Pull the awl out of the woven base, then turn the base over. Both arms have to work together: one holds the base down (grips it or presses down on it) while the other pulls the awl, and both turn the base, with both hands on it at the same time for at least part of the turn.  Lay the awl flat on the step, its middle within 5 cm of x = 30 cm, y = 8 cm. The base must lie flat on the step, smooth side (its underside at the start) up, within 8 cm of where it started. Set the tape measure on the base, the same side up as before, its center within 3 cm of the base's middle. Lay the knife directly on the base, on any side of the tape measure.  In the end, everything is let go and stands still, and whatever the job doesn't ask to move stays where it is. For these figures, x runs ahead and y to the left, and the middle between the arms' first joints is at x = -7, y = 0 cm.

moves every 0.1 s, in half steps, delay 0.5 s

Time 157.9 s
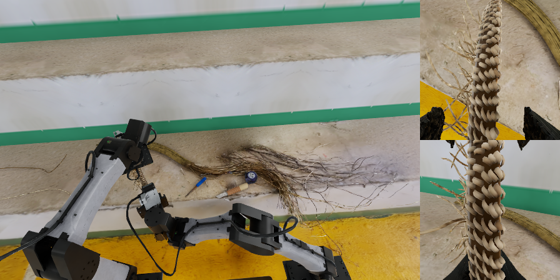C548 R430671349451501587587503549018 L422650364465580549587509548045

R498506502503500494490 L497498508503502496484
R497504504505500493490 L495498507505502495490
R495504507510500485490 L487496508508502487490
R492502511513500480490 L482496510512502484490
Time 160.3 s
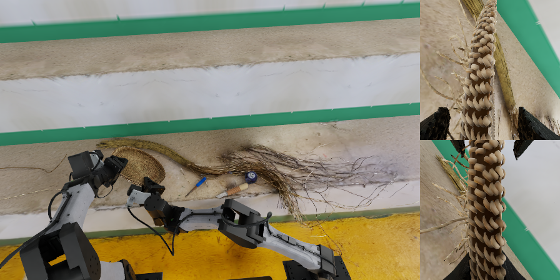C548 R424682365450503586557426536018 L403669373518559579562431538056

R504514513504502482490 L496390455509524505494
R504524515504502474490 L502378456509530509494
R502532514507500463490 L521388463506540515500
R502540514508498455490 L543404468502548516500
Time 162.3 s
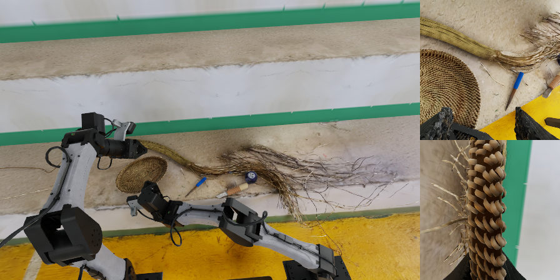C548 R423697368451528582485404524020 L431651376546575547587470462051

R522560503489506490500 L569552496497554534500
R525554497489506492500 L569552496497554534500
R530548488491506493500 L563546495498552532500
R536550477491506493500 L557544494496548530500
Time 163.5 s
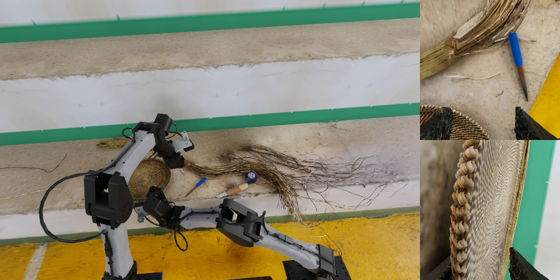C548 R429708364452534581482406529039 L462678381531594516543502410051

R544476462501512504500 L506492483492502503500
R538470473501512506500 L506492483492502503500
R531470484501510506500 L507496481492502501500
R527472492501510506500 L504500482494502501500
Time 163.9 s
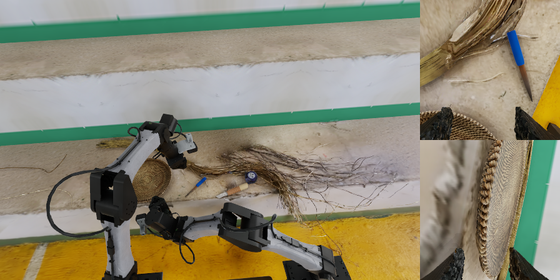C548 R433709351451536579479407529039 L462679381528595516539503408051

R525474495501510504500 L501502490
R525478495501510504500 L501500496
R525480495500510502500
R525480495500508502500
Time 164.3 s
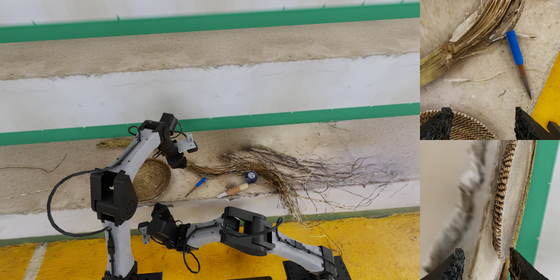C548 R436709346451536580479407529039 L463678380528595514538503408051

R517482496500506502500
R510488497
R508500499
R506512499
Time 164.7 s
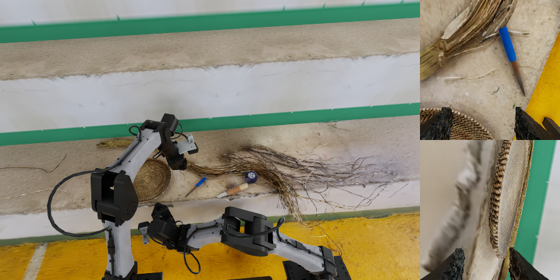C548 R437708346452535580480406529039 L463678379527596512538501407051

R506514499
R502510498
R502510498
R502508498
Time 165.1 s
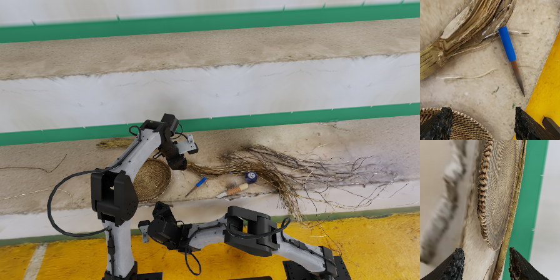C548 R438704345453533582484406529039 L463678379527596512538501407051

R502508498
R500506498
R500504500
hold
hold
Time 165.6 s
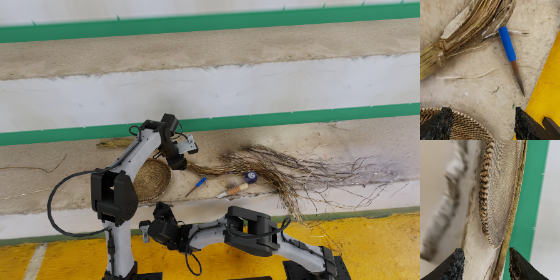C548 R439704345454534582484406530039 L463678379527596512538501407051

hold
R510498497500502500500 L504502501
R523492497 L506502499
R551480493500506500500 L510504499
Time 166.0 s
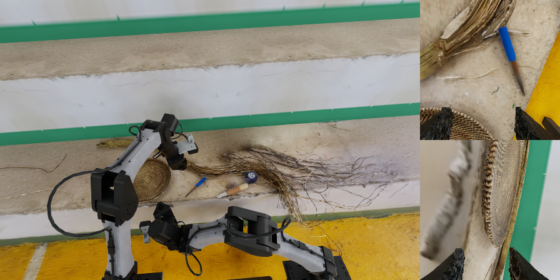C548 R439705345454535582483406530039 L463678379527595512538501407051

R568458491501508504500 L514504502
R592434491503512510500 L518506503
R608420491504514515500 L522508505
R634418495504518517500 L525510506
R650418499506520517500 L529508508
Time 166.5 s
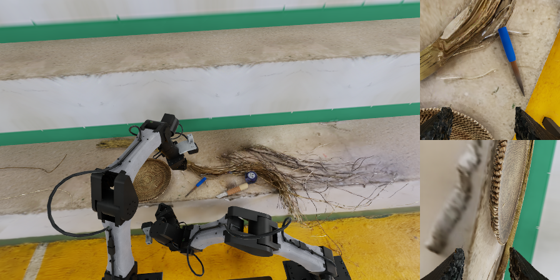C548 R444708344456537582478407531039 L464678378527595512537501407051

R661424506506522517500 L531508510500494500500
R665430515506522517500 L531508512502494500500
R668438524504524517500 L531510512502494500500
R671444532504524515500 L529512510502494500500
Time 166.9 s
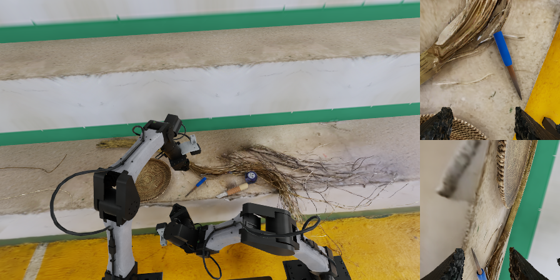C548 R463700342461539583477408532039 L467679378527596510536500407051

R676450539504526513500 L537512509504492501500
R679458537503524508500 L543514508504492501500
R679464535501522504500 L558518502504492503500
R677472531500518498500 L569522498504492503500
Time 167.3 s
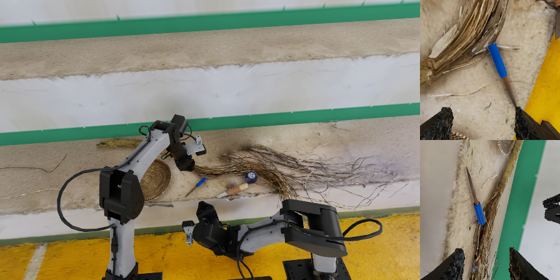C548 R488692340465537586480407532039 L472680378528596510535499406051

R674480528497514492500 L584526494504492503500
R672488526496510487500 L594528489504492501500
R666496523492506483500 L603528486506490501500
R661504521489502480500 L609530485506490501500
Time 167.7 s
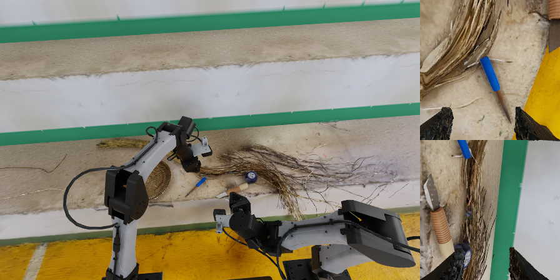C548 R522681345476532592495405532039 L479682377528596509535499406051

R643512518485496480500 L605528486506488499500
R621516515482488483500 L600528492506488499500
R583516512482478487500 L581524495506486501500
R555498514489470494500 L570520502506486501500
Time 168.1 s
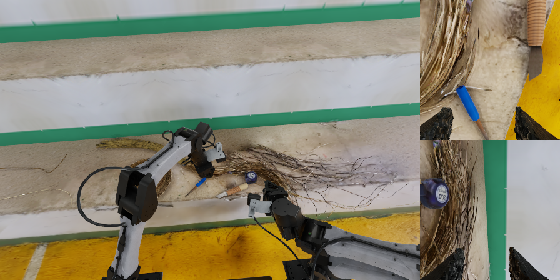C548 R555672352491527596506404527039 L495687372527596508533498406051

R524478517496466497500 L552516503506486501500
R511464522502468498500 L540514506504488501500
R493462519506472497500 L519510509504488501500
R484460516510476497500 L507506511504490501500
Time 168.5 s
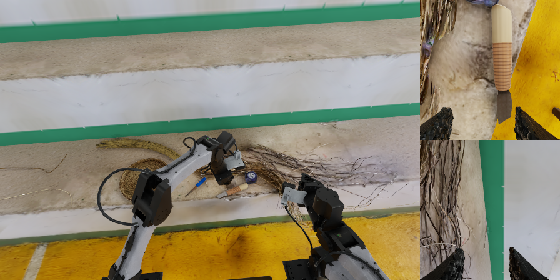C548 R584672355509531595506405530039 L511691367527596508532498405051

R480462515510480497500 L496504512504492503500
R486462514510486497500 L496504512504492503500
R492462513510490497500 L496504512504494503500
R494462513510492497500 L496504512504494503500
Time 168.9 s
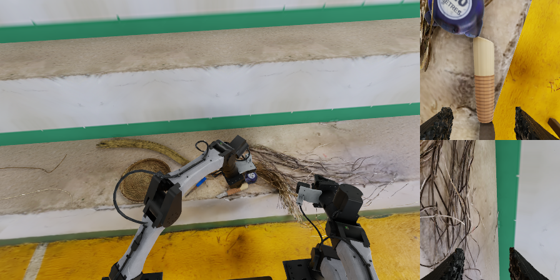C548 R595675355505538592505408538039 L521693365528596509534499406051

R496468512508494497500 L499504510504494501500
R499478508506496497500 L499502508
R501488504 L501502506
R502494502 L500504502
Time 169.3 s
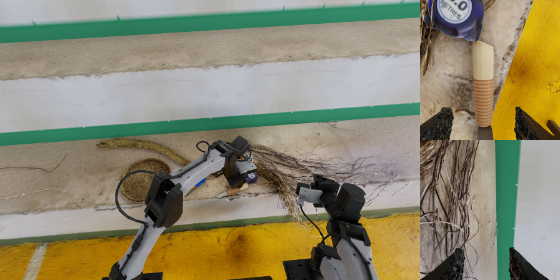C548 R592674356499538593503407538039 L521694365527596510536499407051

R502496502 L498504500
L496504497
L496504497
L497504495
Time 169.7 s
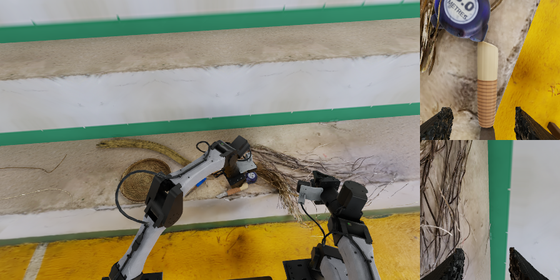C548 R592670357497535594501406535039 L521694367527596512538501408051

L496502497
L496502497
hold
hold
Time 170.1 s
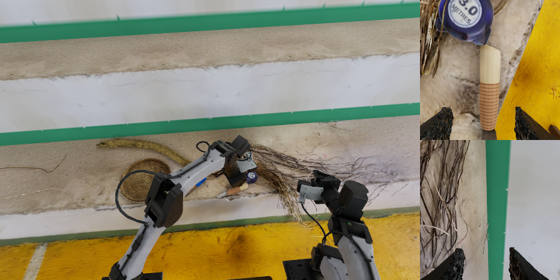C548 R592670357497534594501406534039 L521694367527595512538501408051

L498496500
L498496500
L498496500
L500494502
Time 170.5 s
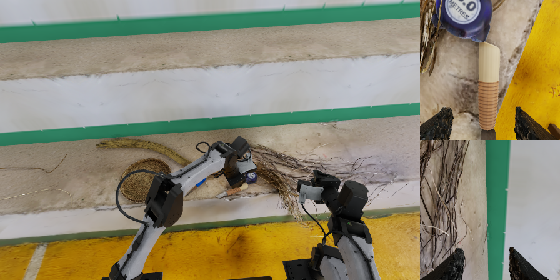C548 R592670357497534594501406534039 L521695367527596512538501408051

L500494502
L500494502
L502494502
L504502501502502498493
L506508501502502498493
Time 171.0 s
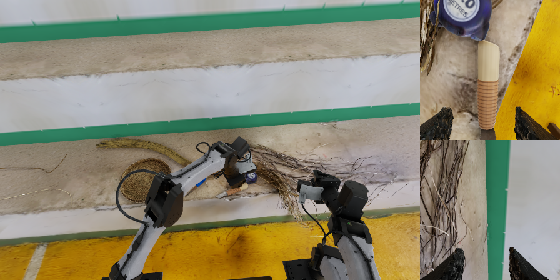C548 R592670357497534594501406534039 L521695366526596511538501408051

L508526501503502496500
L512538502503502494500
L514552502503502494500
L518552504505502491500
L519546507507502491500
L517544506505502493500
L519530509505502493500
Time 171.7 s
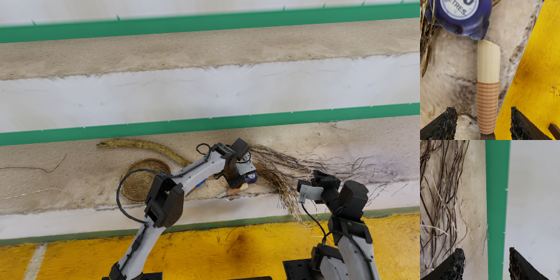C548 R592670357497534594501406534039 L520700366526596511538500408044

L519528507505502493500
L512530502
L508532497
L508524497
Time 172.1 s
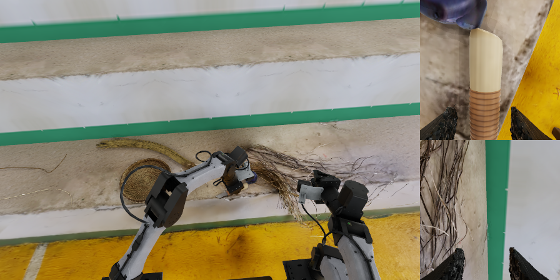C548 R592670357497534594501406534039 L520709365527596511538500408044

L508520497
L507520495
L505520495
L505520495
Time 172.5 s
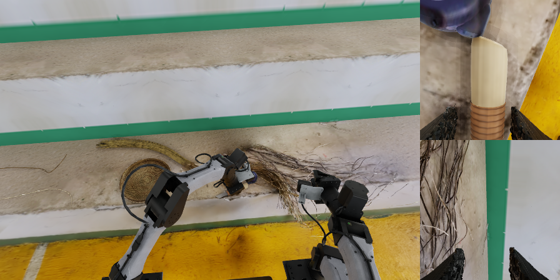C548 R592670357497534594501406534039 L521711367529595514538502408044

L505520493
L503520492496502501460
L503518492496502501460
L501516492498502502478
